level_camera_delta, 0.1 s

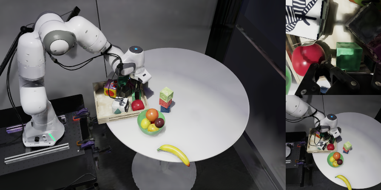R -35 1177 1015, -1 100 0, -1 0 100, 76. Camera 1222, 0 76 65, 100 0 0

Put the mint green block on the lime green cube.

R502504501500500499499
